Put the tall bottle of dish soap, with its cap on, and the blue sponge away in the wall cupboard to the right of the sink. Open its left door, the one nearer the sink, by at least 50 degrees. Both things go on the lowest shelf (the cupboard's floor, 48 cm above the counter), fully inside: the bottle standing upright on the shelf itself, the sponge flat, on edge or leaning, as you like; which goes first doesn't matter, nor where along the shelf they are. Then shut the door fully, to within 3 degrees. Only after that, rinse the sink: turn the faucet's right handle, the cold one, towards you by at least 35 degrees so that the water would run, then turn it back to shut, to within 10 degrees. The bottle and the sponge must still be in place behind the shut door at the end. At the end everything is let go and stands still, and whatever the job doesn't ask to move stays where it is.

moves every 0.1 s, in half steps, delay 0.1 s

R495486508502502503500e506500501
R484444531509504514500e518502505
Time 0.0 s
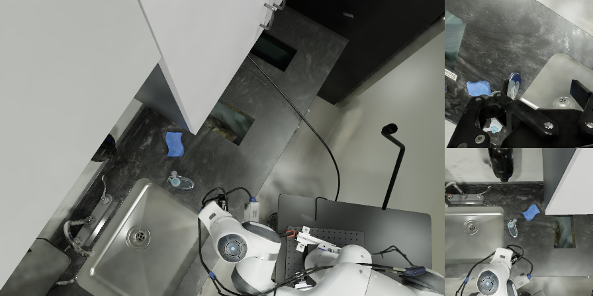C581 R502788242490597522495521402088e621704186

R472378567518510529500e536504513
R468298610529516546500e563510524
R480226645537524562500e586516538
R495282609526520550500e571516531
R520258627525526555500e580522544
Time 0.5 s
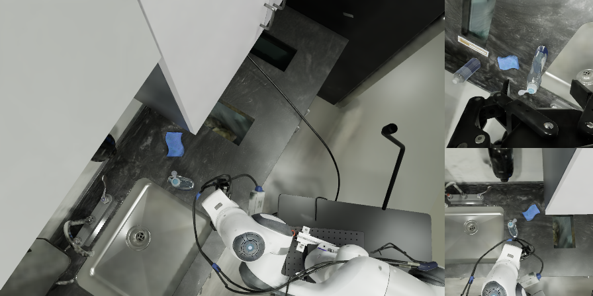C581 R497756261469587538480533408088e628706190

R546236660525532567500e582530562
R538294628521526553500e560524554
R574282659517530560500e566536572
R606284695514538567500e568546590
R583336655510530553500e547538575
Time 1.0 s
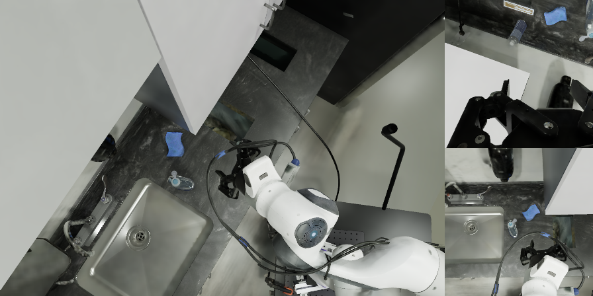C581 R508714290450564558450533420088e641711200

R613356684506532555500e549550592
R629384709506536558500e543560603
R595418662504528545500e527548585
R604450678499528543500e523556594
R600478683498530542500e514562597
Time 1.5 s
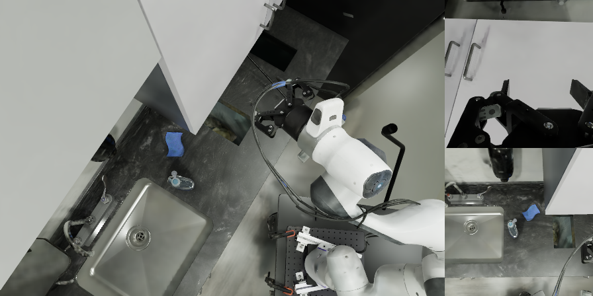C581 R532694326446545571426517434088e649720215

R601496691497532540500e506564600
R583516670497526533500e501562592
R549518620498516523500e497548570
R518504567500508514500e494530546
R499488529502504511500
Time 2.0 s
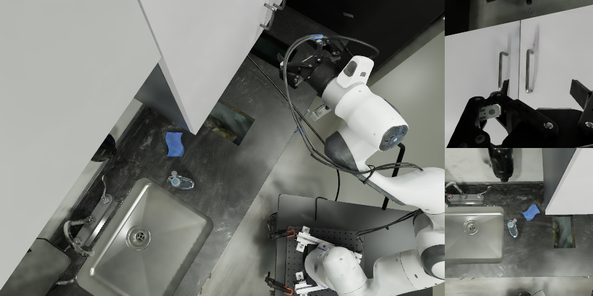C581 R548699354451539578415502447088e651728227

R495478510503502508500
R495478508503502505500
R498480508
R498482508
R499486506
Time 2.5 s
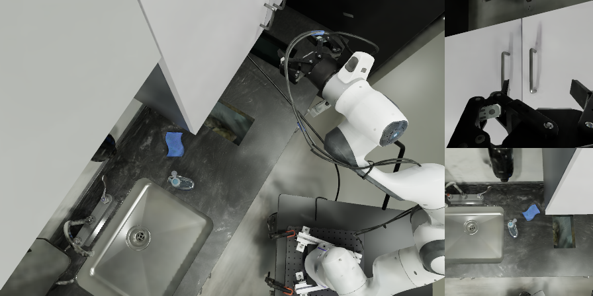C581 R548697355451537579415500447088e651730229

R498492504
R499496503
hold
hold
R501504502
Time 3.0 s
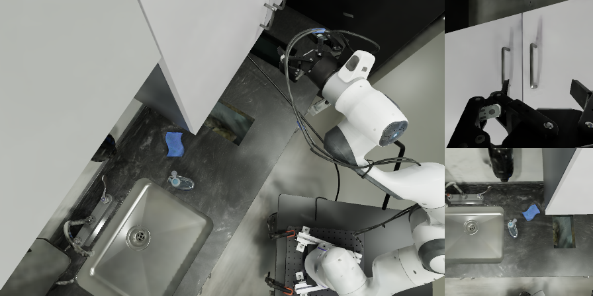C581 R548696356451536579415500448088e650730229

R500504500
hold
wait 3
R492508514500500500460
R483514529500500500460
R467524556500500500460
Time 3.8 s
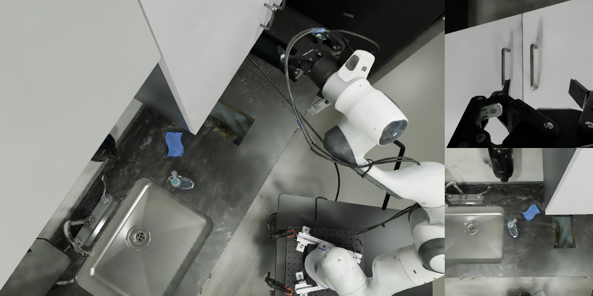C581 R547697357451537579415499448075e649730232

R456530577502502499470
R449528588502502499480
R450524590502502499490
R462512576
R474502561
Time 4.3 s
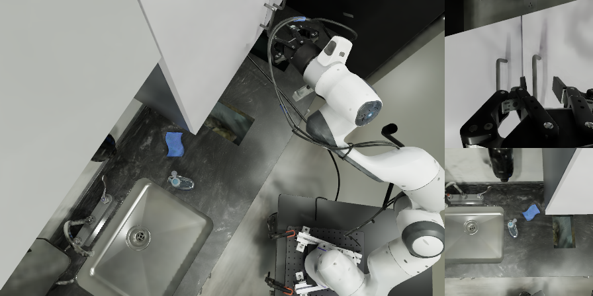C581 R537706371451538579415498448045e640733239

R492490540
R504484526
R511482514
R514482510
R511486507
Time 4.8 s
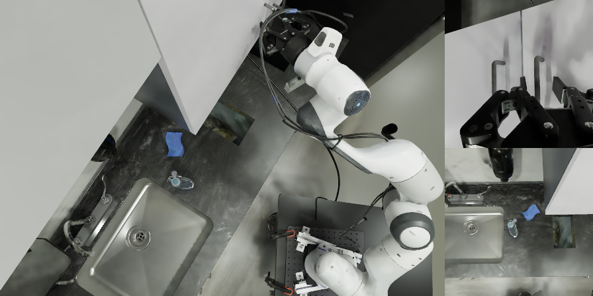C581 R535707375452537579414498449045e634734243

R508488505
R501494502
hold
hold
hold
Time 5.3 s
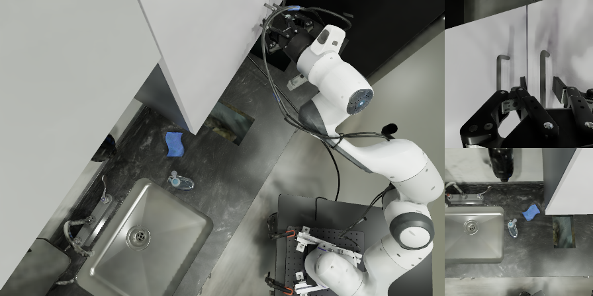C581 R536705376452536580414500448045e634735243

hold
hold
hold
R502500499500500500460
R501500497500500500460
R501500497500500500460
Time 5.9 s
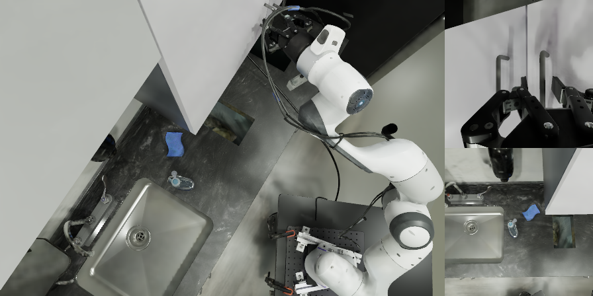C581 R536705376452536580414500448032e634735244

R501500497500500500469
R512500490500502500479
R529500482500506500489
R553500464500514500491
R573500447500520500491
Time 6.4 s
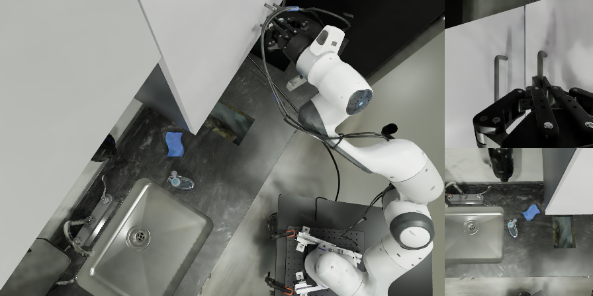C581 R537705375452536580414500448009e637733241

R595500422500530500491
R611500402501538497491
R618500383502542496491
R617500370502546496491
R609500361504548495491
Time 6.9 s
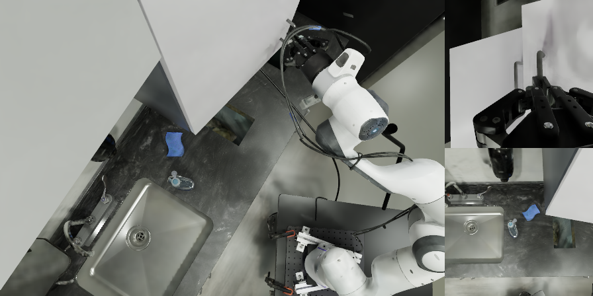C581 R553705359464538585408498462009e649727225

R600500355504548495491
R586498351505548497491
R577498348506546499491
R563498345506544499491
R555498340506542499491
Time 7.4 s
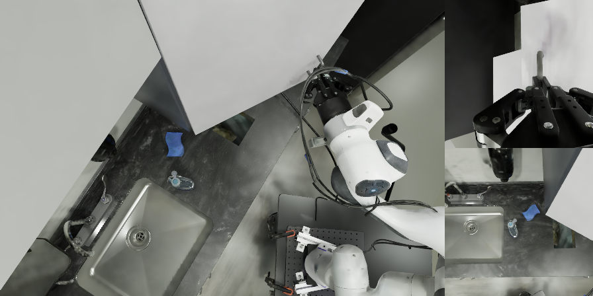C581 R569705333489540591401499488009e658720198

R542498334507540500491
R533498331509540499491
R520498329509538499491
R510498328507538500491
R497498330507538500491
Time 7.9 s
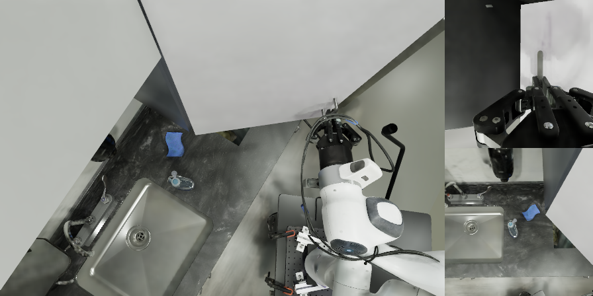C581 R574705303512539591401501513009e661720182

R487498333507538500491
R474498339507540500491
R466498344507540500491
R455498353507544500491
R448498360504546500491
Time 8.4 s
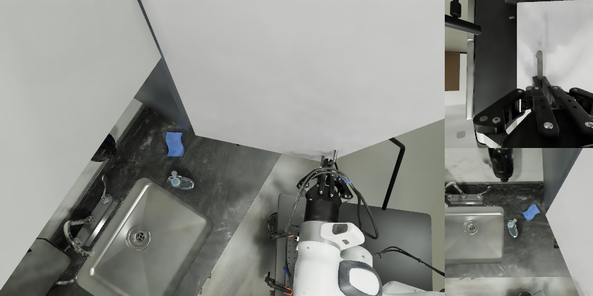C581 R569705271529538588405500531009e655717174

R443498375503548498491
R440498386502548499491
R446498406502546499491
R450500420500542500491
R461500442500536500491
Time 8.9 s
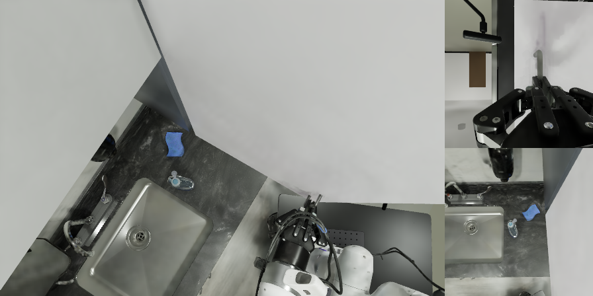C581 R557705248546536581413500549009e640709172

R470500455500530500491
R484500475500524500491
R494500490500520500491
R502500499500516500491
R506500501501514502491
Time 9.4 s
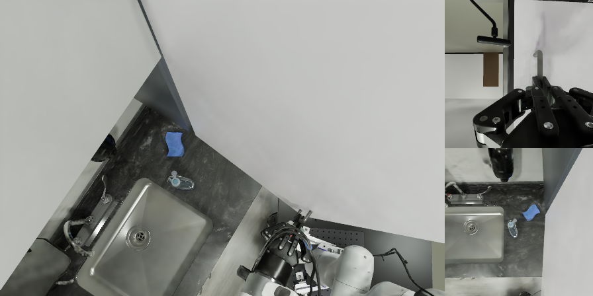C581 R552705242552537577417501556009e629706173

R507500503501514502491
R508500505503514501491
R508500505503512501491
R508500505503510501491
R506500506502506499491
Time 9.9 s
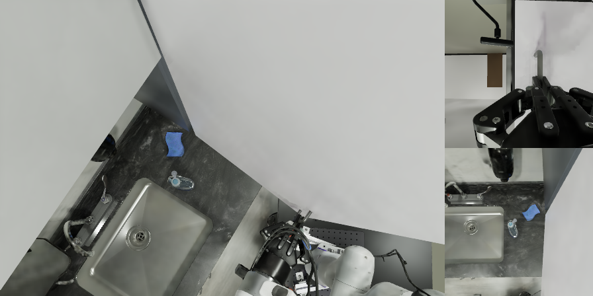C581 R553705242555537575419500559009e627706172

R505500504
R505500504
R504500502
hold
hold
R494496490500496500540
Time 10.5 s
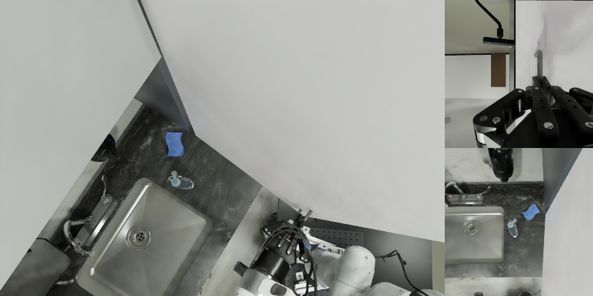C581 R553705242556537574420500560009e626705172

R486492478500492500540
R475490464500478500540
R465494451499466498540
R459500443498448497540
R459508443498434497540
